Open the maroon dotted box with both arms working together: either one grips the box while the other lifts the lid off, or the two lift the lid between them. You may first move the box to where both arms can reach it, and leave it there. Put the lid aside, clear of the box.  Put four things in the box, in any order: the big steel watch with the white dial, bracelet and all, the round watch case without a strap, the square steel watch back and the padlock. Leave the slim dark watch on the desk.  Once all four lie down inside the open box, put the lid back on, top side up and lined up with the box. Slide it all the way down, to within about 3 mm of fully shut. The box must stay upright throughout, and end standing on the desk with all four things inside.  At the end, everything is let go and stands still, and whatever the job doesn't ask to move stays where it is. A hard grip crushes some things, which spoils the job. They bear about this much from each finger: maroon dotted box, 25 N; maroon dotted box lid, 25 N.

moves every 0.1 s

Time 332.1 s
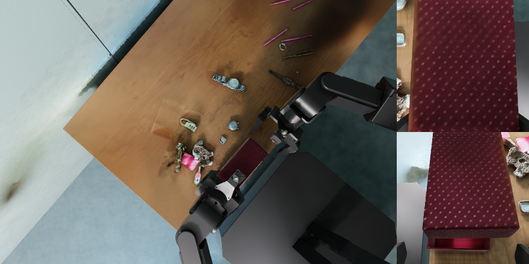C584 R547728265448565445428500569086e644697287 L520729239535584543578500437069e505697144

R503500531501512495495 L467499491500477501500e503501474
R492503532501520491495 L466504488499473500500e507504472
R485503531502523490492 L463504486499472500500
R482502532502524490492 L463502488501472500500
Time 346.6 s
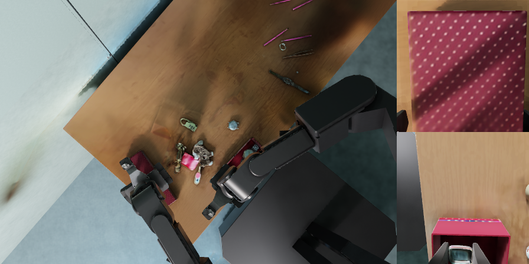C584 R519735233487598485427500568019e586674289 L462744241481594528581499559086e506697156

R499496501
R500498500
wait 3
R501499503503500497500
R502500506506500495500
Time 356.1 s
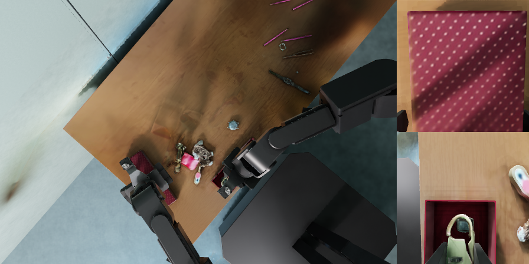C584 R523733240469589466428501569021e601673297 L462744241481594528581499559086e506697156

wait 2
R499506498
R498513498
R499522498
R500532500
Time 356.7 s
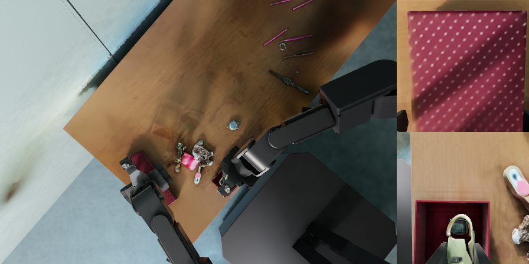C584 R522736241466588466428498569021e602674297 L462744241481594528581499559086e506697156

R502529496
R501521495
R499511496500499499514
R499507496500499499509
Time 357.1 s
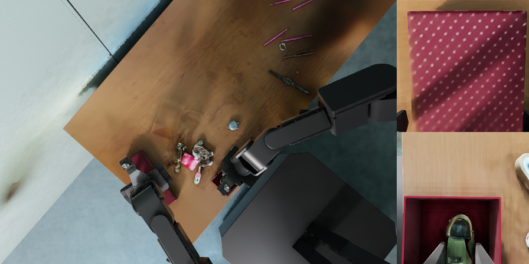C584 R522742241467588466428499569027e601676296 L462744241481594528581499559086e506697156

R499506495500500499506
R499505495
R500505495
R500505495
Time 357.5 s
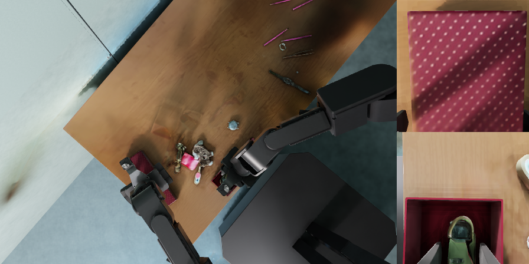C584 R522742240467588466427499569030e601676295 L462744241481594528581499559086e506697156

R500497496
R500487499
R499469499
R499455499
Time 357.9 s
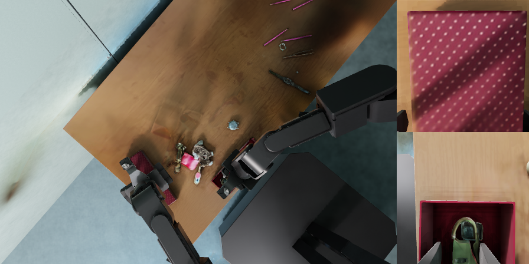C584 R523738238471589466427502569030e601676296 L462744241481594528581499559086e506697156

R497459515502503500500
R501476531505509496500e511490510
R507493550508516490510e515493510
R508496560508521487510
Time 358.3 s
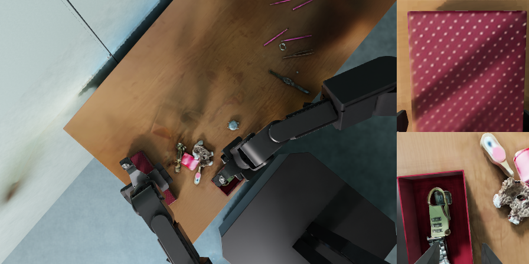C584 R524731250476595478439503579035e602671299 L462744241481594528581499559086e506697156

R509500568510522485514
R506499574511523485509
R502498562509520489509
R502500547507515492505
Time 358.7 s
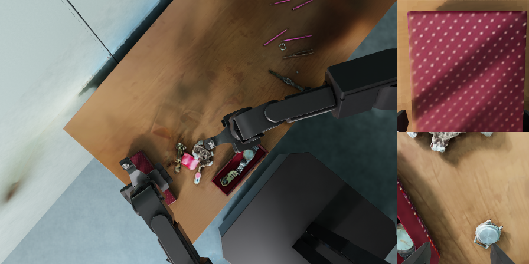C584 R527733272491600495462501592048e603667301 L462744241481594528581499559086e506697156

R502506526503508496500
R499508513501504499500e495488503
R500505506e495489503
R502500508
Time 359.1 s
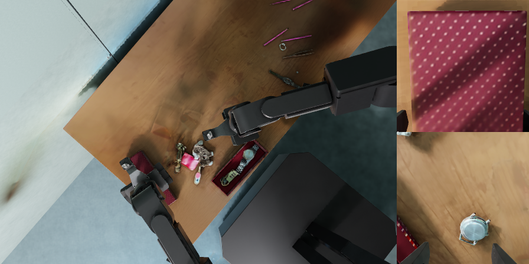C584 R528736276495600497466501594049e602665302 L462744241481594528581499559086e506697156

R499496506
R498496506
R498496506
R498496506
R498496504
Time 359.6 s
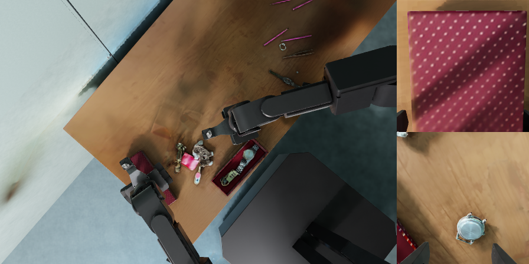C584 R527736277494600498467500594049e602665302 L462744241481594528581499559086e506697156

R500498503
R501499502
hold
hold
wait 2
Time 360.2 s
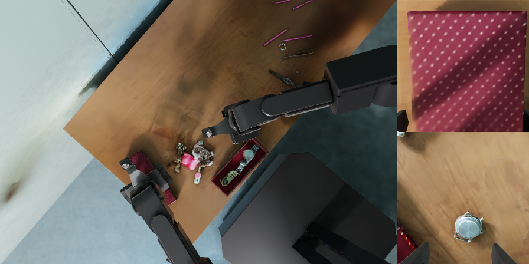C584 R527735277494600498467500594049e602664302 L462744241481594528581499559086e506697156

hold
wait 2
R500501500500503500500
R500502501500506500500
R501506501499511500500
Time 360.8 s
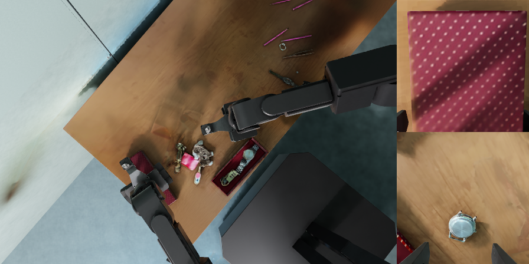C584 R526735279493600499475499597049e602665302 L462744241481594528581499559086e506697156

R502509501499516500500
R503516498499512499500e498506497
R504521494499506499500e495505496
R503522495
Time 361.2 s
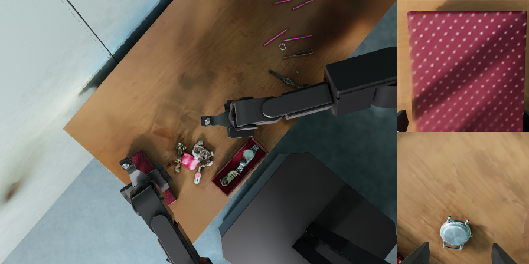C584 R527739281492600500491499600049e602666301 L462744241481594528581499559086e506697156

R500522496
R500520494
R501518490
R500513491
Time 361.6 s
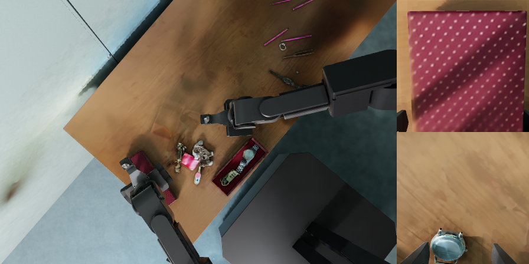C584 R527743282492600500492500600049e602667300 L462744241481594528581499559086e506697156

R499510492
R500509492499499499494
R500509491499499499494
R501508492499499499489e494501497
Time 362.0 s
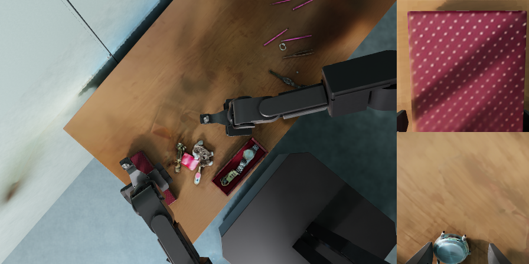C584 R526744282492600499492500600042e601668300 L462744241481594528581499559086e506697156

R501507491500498499489e494501497
R501505492500498498489
R499504492500498499489
R498503495500499500489
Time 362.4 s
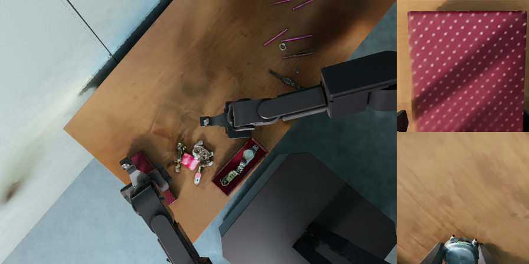C584 R526745280493600499491501600027e600668300 L462744241481594528581499559086e506697156

R499502497500499500489
R501502499500500499494
R501502499500500499494
R500494499500498500494
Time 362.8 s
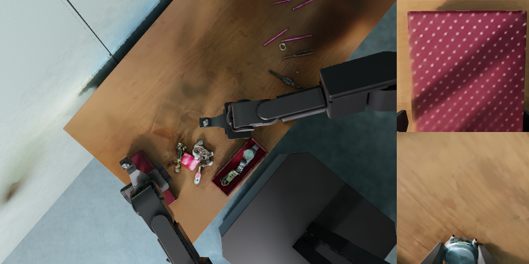C584 R526745280493600499491500600027e600667300 L462744241481594528581499559086e506697156

R501486500500497500505
R501470497500493500500
R498455494500490501500
R495458485500486503500
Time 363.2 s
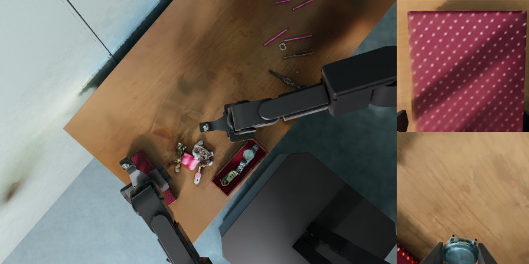C584 R526736278495600499480500598027e599663301 L462744241481594528581499559086e506697156

R496471475500483503500
R498486453499477501500e483488497
R497493437499472501500e472491490
R492492426499469501500
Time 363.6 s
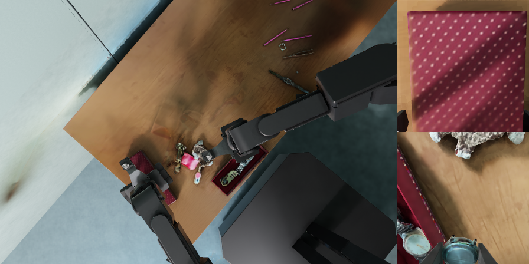C584 R526733261496600497451501587027e593659299 L462744241481594528581499559086e506697156

R490490426498470502500
R493494445499477502500
R496497462500483501500
R498502483500492501500e486493493
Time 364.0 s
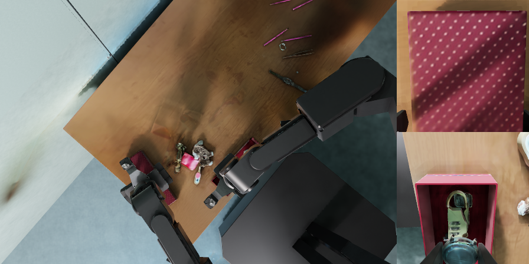C584 R524733241497600495428501570027e582660293 L462744241481594528581499559086e506697156

R498506494e492493496
R500503502
R499499502
R498497501
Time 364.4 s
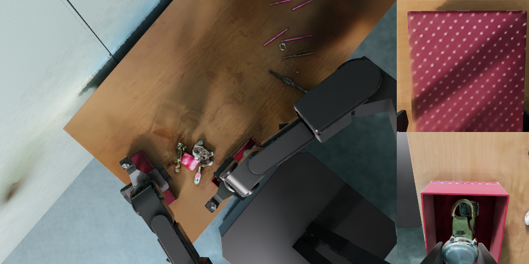C584 R524735240496600495427501568027e580659292 L462744241481594528581499559086e506697156

R498496501
R498497501
R498497501
R499498501
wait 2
R499509500
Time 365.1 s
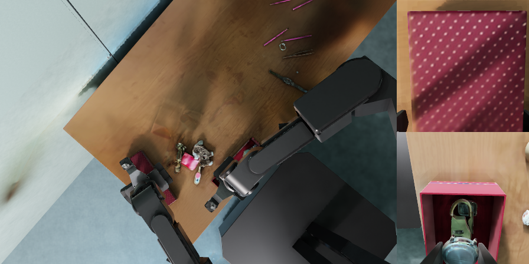C584 R523734240496600495427501568027e580659292 L462744241481594528581499559086e506697156

R498518500
R500523500
R503523497
R505516495500499498514 L500501500500500500495
